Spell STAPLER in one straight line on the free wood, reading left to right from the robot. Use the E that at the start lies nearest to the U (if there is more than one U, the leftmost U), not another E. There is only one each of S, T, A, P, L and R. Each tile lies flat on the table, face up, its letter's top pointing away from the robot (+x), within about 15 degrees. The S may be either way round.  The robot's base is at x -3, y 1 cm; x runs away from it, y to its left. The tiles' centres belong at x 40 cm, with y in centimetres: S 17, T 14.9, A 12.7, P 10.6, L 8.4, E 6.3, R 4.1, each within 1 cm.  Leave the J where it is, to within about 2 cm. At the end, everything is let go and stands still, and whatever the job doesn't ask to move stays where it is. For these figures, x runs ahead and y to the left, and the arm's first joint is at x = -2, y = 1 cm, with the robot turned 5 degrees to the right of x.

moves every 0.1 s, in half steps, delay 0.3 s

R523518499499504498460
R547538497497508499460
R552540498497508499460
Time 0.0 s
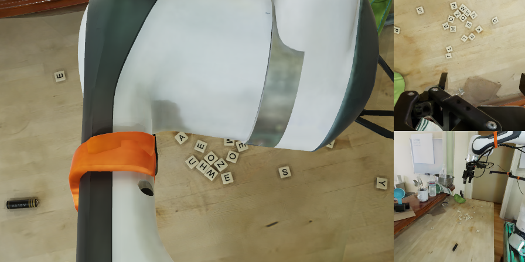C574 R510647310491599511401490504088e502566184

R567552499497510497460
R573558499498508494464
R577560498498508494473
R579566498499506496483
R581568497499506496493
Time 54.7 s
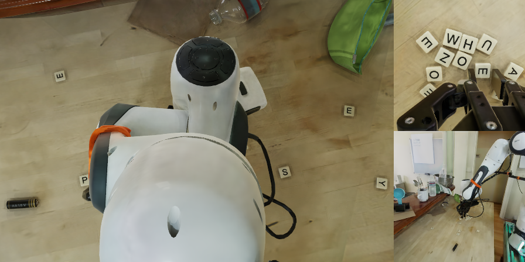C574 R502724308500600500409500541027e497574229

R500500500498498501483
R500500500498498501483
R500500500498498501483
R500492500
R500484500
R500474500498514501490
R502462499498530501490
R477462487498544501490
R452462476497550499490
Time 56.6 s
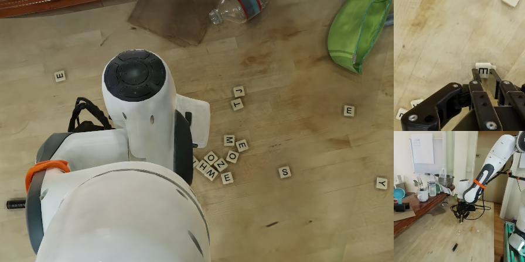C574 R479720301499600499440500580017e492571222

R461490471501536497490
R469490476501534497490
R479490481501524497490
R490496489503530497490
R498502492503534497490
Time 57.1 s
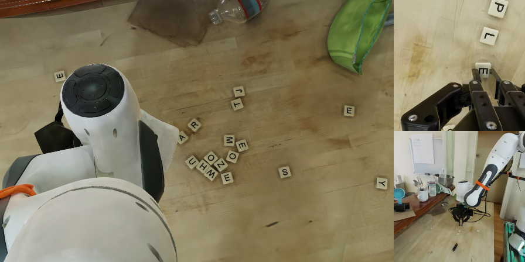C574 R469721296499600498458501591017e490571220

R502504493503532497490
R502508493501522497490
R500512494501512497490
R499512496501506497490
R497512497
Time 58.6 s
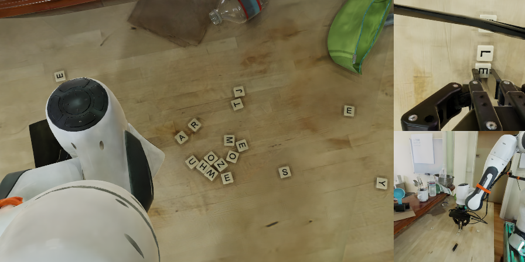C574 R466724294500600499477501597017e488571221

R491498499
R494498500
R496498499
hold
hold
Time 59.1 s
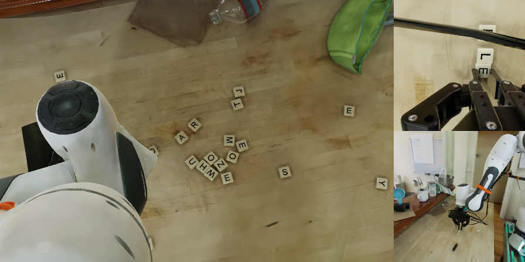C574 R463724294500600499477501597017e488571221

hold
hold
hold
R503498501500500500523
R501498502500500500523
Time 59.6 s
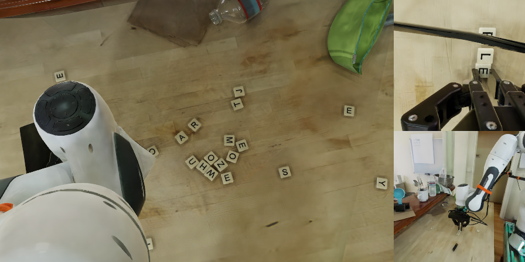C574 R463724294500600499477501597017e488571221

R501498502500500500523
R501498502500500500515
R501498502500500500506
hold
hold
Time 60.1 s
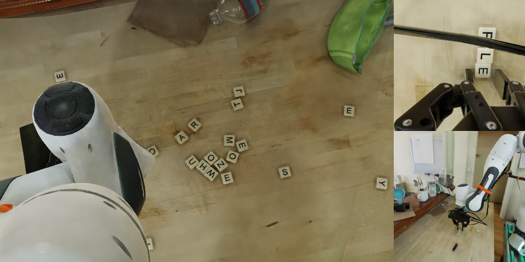C574 R463724294500600499477501597040e488571221

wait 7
R502484499
R502468499
R503444497500492500500
R504426494498482501500
R529426505498476501500
R554434518498472501500
R561454520498476501500
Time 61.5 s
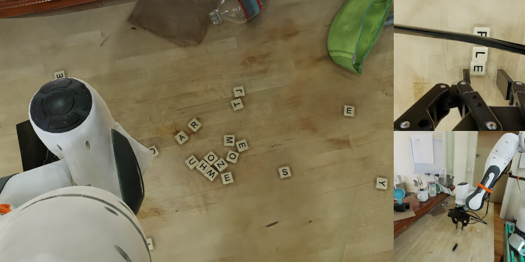C574 R462719295500600501475500597040e489570218

R576474526496476499491
R579490529496476499491
R585496536496474499493
R566500527496480499500
R567508531496478499500
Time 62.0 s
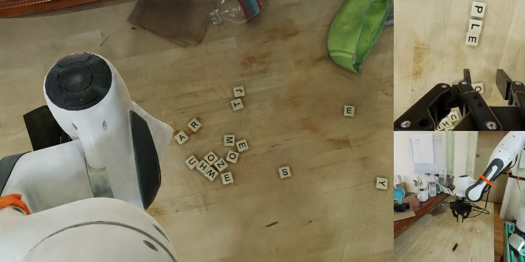C574 R472710300500600502463498593030e494568212

R566516535494478500500
R571522538494476500500
R561522533494480500500
R546532525494480500500
R529540518494480502500
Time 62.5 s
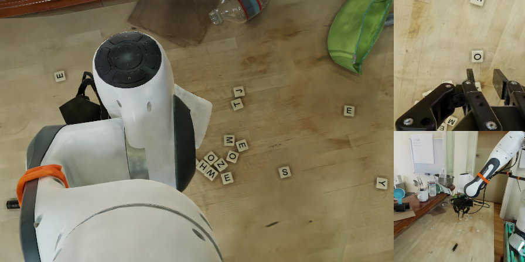C574 R485710306500600502453498588030e495569215

R519544515494480502500
R516542516497482503500
R512534517499486503500
R509532514499486503500
R504530511501484504500
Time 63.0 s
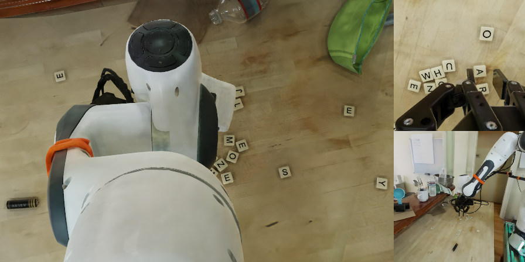C574 R492714308501600500444501583030e495571221

R503530510501482504500
R501530508501482504500
R501530508501486504500
R500528506501490504500
R500522506501494504500
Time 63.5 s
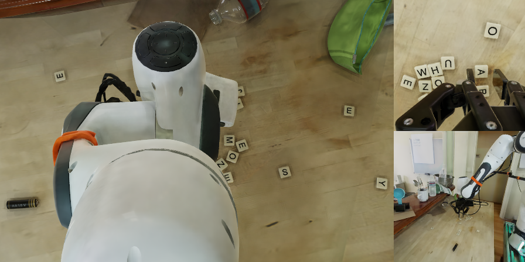C574 R493718309501600499438501579030e494572224

R498518507
R498512507
R498510507
R498510507
R498510507
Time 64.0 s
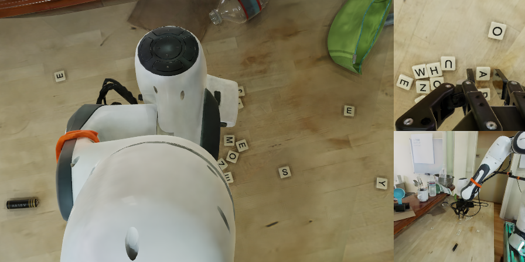C574 R493720309501600500436501577030e494573226

R497510505
R499508504
R499504503
hold
hold
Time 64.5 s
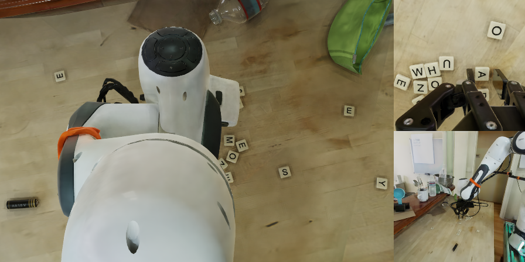C574 R493721310500600500435500576030e494573227

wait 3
R499504498
R498510501
R498512501
R500514500
R500512500
R500510500
R501508502
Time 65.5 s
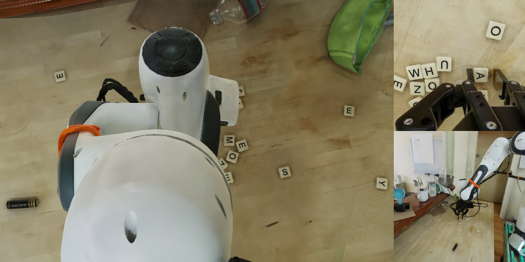C574 R492723310500600500435500576030e493574229

R501504502
hold
hold
hold
R500504500
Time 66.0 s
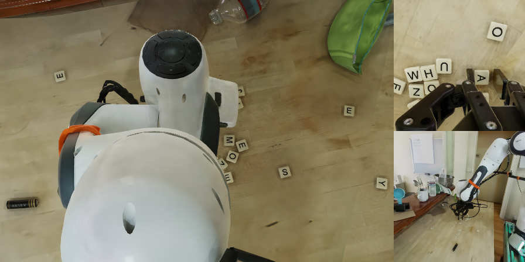C574 R492724311500600500435500576030e493574229

R500504500
R500504500
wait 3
R500500500500502500469
R501500497500502500469
R501500497500500500471
R499502496497500499481
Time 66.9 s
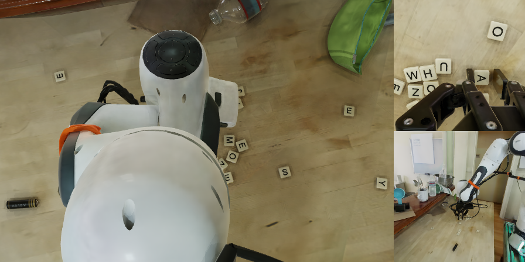C574 R492724311500600500435500576029e493575230

R499502496497500499483
R499502496497500499483
R499502496497500499483
R499502496
R499502496
R499502496
R499502496
R499502496
R499494496
R499486496
R499474496500510500490
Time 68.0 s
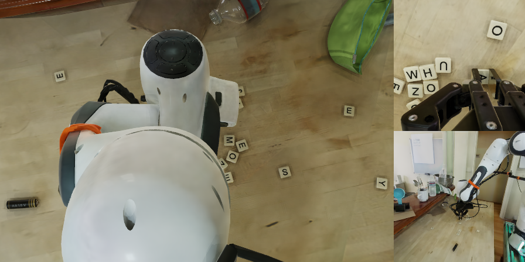C574 R493724311500600500435500576017e493575230

R499464498500518500490
R472462486500522500490
R448460475502524499490
R435462468502520499490
R424468459503520501490
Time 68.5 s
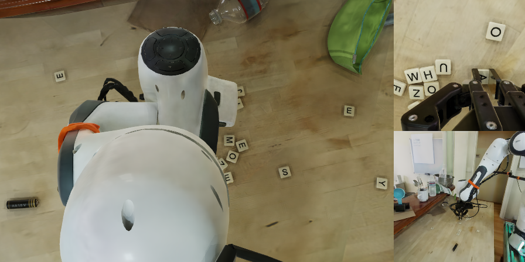C574 R492723310500600499439501579017e493574229

R421474452503520501490
R418476449503520501490
R436476458503516501490
R434476458504516501490
R432476459504516501490
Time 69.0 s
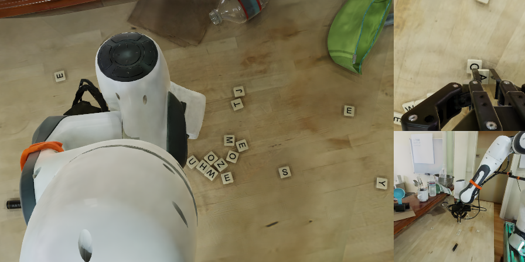C574 R477721305500600498448502585017e490573226

R425478455504518501490
R437478461504516501490
R435480462505516503490
R433480461505518503490
R428480460505518503490
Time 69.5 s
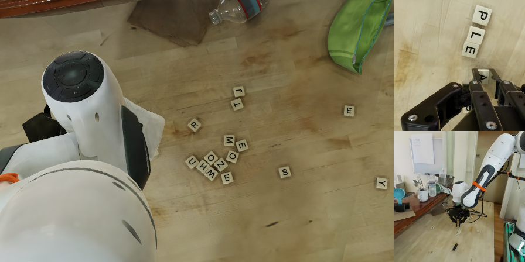C574 R463721299501600497455503589017e487572223

R438480465507516502490
R444482470507516502490
R454484475507516502490
R462484479507516502490
R467486481507516502490
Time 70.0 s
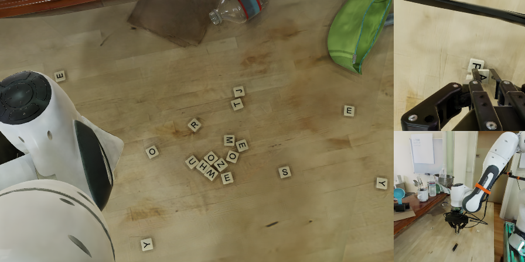C574 R450721293501600497463503593017e485572221

R479486488507512502490
R490492495507516502490
R499498498507518502490
R504502501505518503490
R505506503505514503490
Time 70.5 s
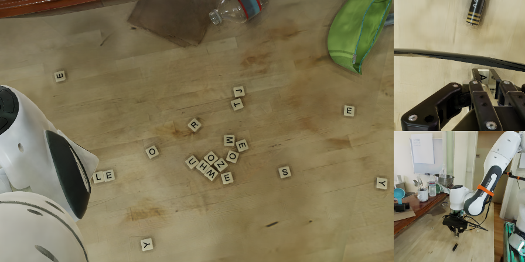C574 R444721289501600497470503595017e483572220

R508510504508508504490
R506508506508506504490
R508506506508506504490
R511504507505506503490
R509498508505504503490
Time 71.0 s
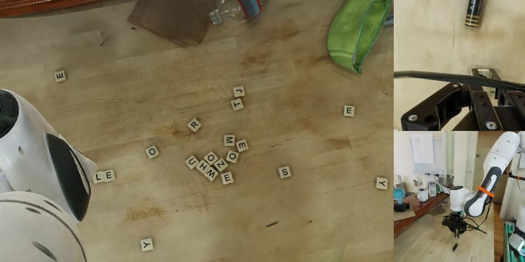C574 R444723289501600497475503597017e482572221

R509498508505504503490
R509498508505504503490
R509498508505504503490
R509498508505504503490
R509498508505504503490
R508498506505504503490
R508498506505504503490
R508498504
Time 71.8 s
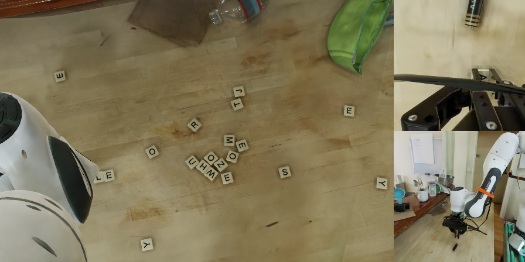C574 R444724289501600498476502597017e482573222

R506498500
R506498498
R505498496
R503498497
R503498497498500501523
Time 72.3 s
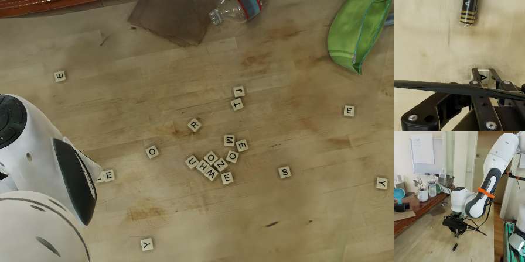C574 R445724290500600500477500597017e482573222

R503498495498500501523
R503498495498500501523
R499496496498500501515
R496496495500498500506
R493494498
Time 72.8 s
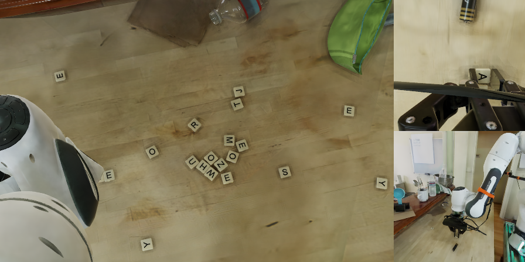C574 R446724290500600500478500598033e482572222

R494494500
R494494500
R494494500
R496494499
R496496499
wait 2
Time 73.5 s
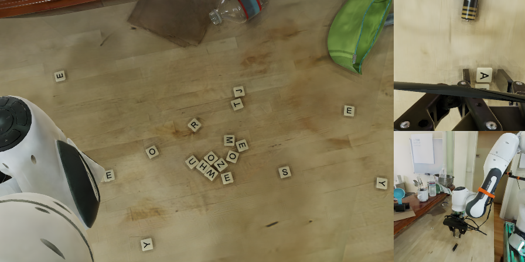C574 R445724290500600500478500597040e483572221

hold
R502486499
R502470499
R502446499498484501500
R503428501500468500500
R525428513500456500500
R548436524500450500500
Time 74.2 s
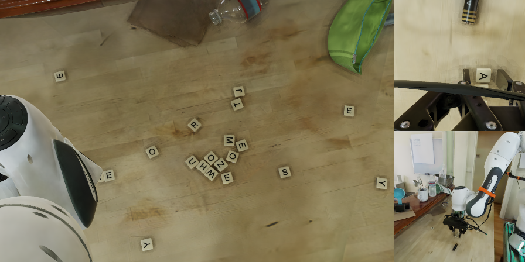C574 R445720289500600500474500596040e485571218

R575458537499450498488
R593478548499454498488
R586492544499462498490
R586500546499462498500
R586502546499460498500
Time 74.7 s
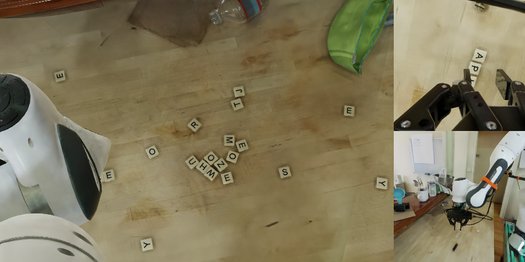C574 R452710293499600500449500586028e490568212

R575502545501464497500
R581502548499464498500
R584502553499462498500
R577504549499466496500
R582506553499464496500
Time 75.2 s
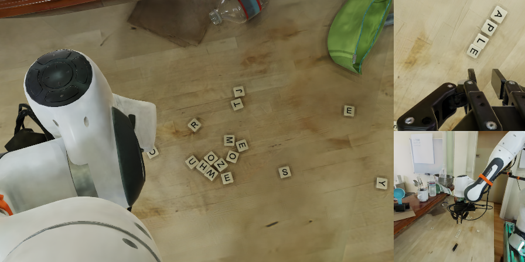C574 R466710299499600500430499572027e493568213

R585510555499462496500
R578512553499464496500
R583512555499464496500
R587512556497462497500
R578512553497466497500
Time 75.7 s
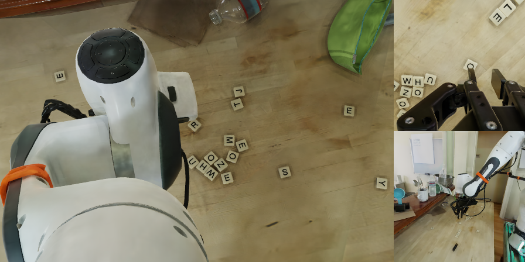C574 R480709305499600501415499553027e495569215

R583512555497464499500
R586512556497462499500
R578512553497466499500
R583514555497466499500
R586514556497462499500
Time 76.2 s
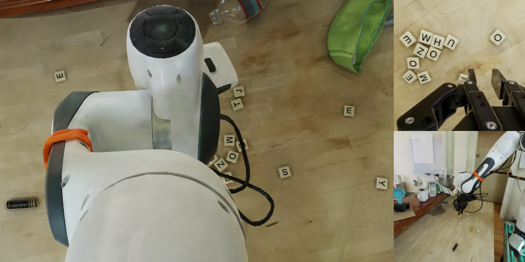C574 R494709312500600500405500532027e496570219

R578514553497466499500
R580524554497464499500
R578532553497466499500
R574536552497468499500
R555534541497478499500
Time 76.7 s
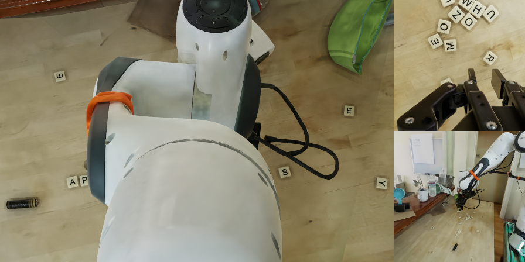C574 R507709318500600500400500510027e497572224

R541540535497476499500
R528544529498474501500
R523548526500472500500
R521546525500476500500
R517542526502476499500
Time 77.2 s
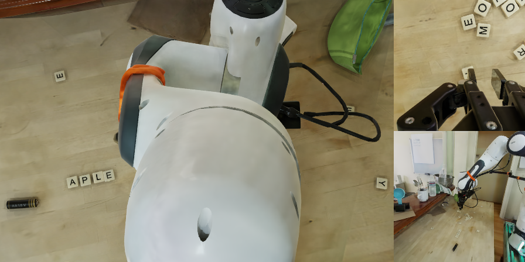C574 R516712323500600499400500491027e499575231

R513540527504476499500
R509538529504476501500
R509538527504476501500
R511536526504482501500
R512534525506490498500
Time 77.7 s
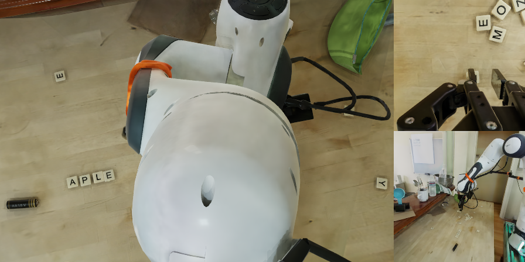C574 R517717323500600498403499475027e499577234

R510528524506496498500
R510524524
R509520522
R509518522
R509518522
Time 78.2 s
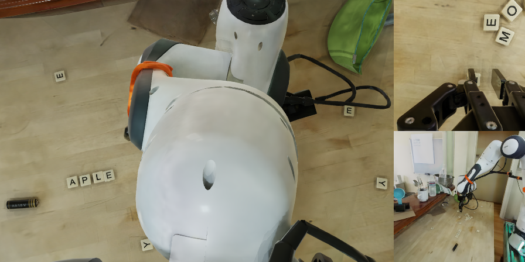C574 R517720323500600498405499468027e499578236

R509518522
R508516518
R507512515
R503506510
R501502504
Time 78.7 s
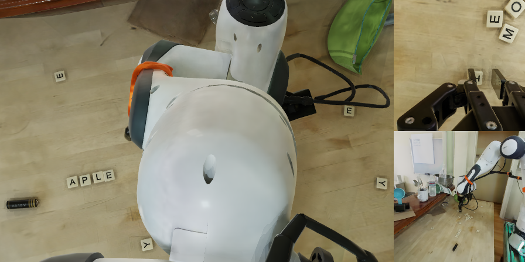C574 R518722325501600499405500468027e499579238

hold
R497496499
R499496498
R499496496
R499496496
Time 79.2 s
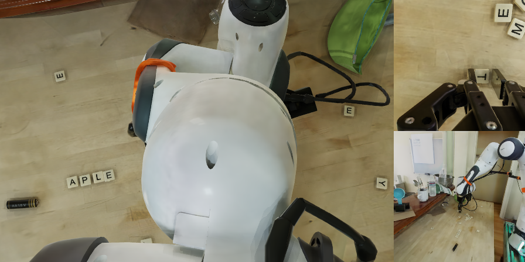C574 R518722326501600500405501468027e499580239

R499496496
R499496496
R499496496
R499496496
R499496496
R499496496
R499498496
R499498496
R498500494
R498500494
R502504493
R504508494
R505510496
R504510499500498500500
R504510501
R503510503
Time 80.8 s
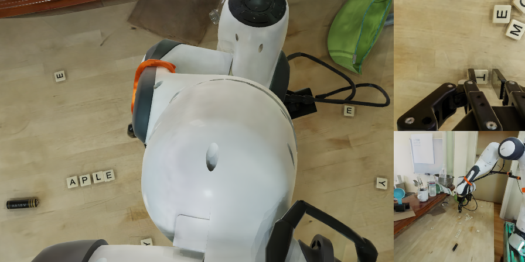C574 R518723325500600500405500468027e499580239

R504510505
R504508505
R504508505
R504508505
R504508505
R504508505
R504508505
R502508506
R501506504
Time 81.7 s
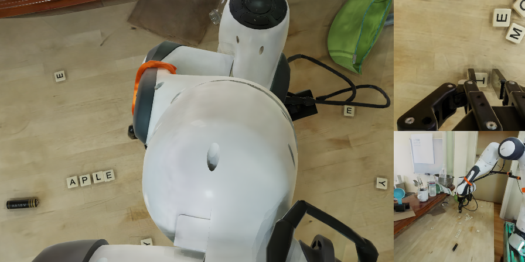C574 R519723325500600499405500467027e500580239

R499504504
hold
R501500502500500500473
R501500502500500500473
R501500502500500500475
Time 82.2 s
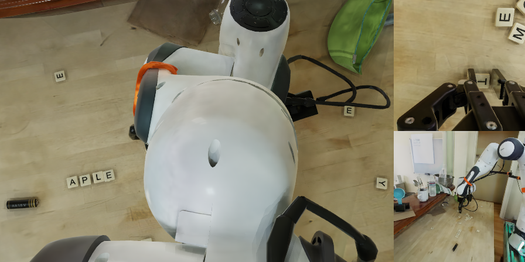C574 R519724325501600500406500467027e500580240

R500500500498500501483
R500500500498500501483
R500500500498500501483
R500492500
R500484500
R500472500498516501490
R499464498498532501490
R473464481498546501490
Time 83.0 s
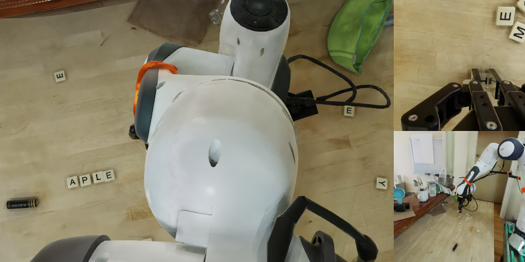C574 R519724325500600500406501467017e500580240

R445464465498554501490
R445470461496542501490
R431474449496540499490
R427478442496542499490
R430478441497540499490
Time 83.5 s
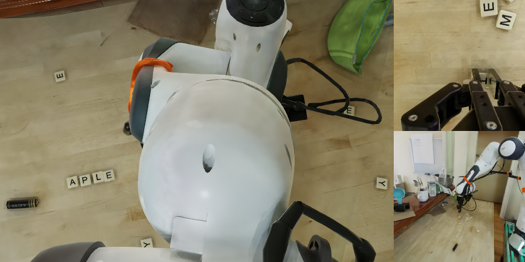C574 R514721326500600501401500487017e498579238

R425480438497542499490
R423478437499544498490
R431480442499540498490
R429480443501542497490
R427482444501542496490
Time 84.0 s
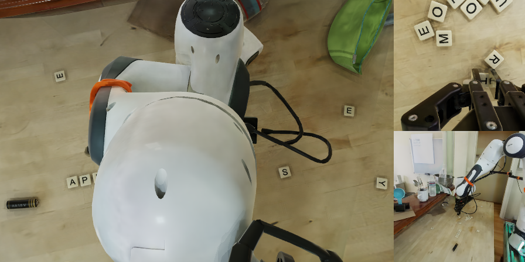C574 R500721319499600499400499510017e494577234

R435482448503540495490
R430484447503540495490
R428484446503542497490
R433484448503540497490
R428484448503542497490
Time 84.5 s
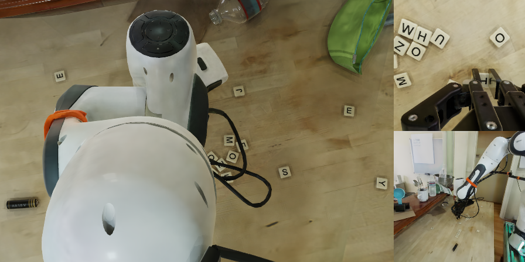C574 R484721312499600498406500535017e491574229

R423484445503542497490
R431484449503540497490
R426484446501540497490
R426484446501542497490
R433484450503540497490
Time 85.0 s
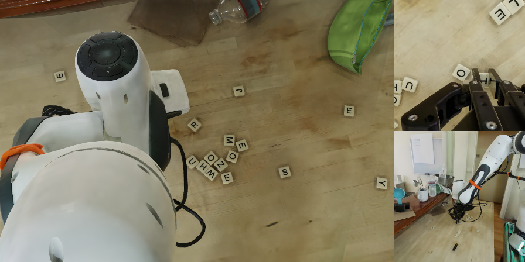C574 R471720306499600499416500554017e488573225

R429484449503540497490
R426486446503542497490
R433486450504540499490
R429486449504540499490
R431488451503540497490
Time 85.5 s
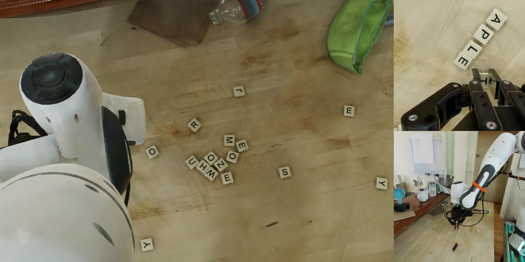C574 R455720298499600498432501573017e485572222

R436488451501540497490
R459488463501528497490
R467490469501530497490
R472492473503532497490
R472492473503534497490
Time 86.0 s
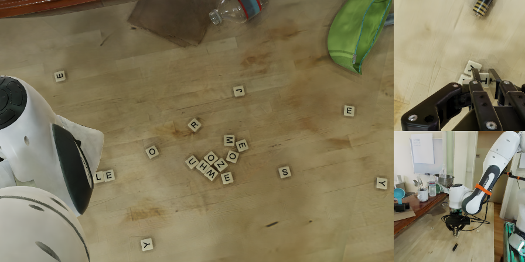C574 R442720292499600498447501585017e482572220

R475492474503528497490
R486500482501534497490
R498506488501538497490
R504510492501536497490
R508514493502526499490
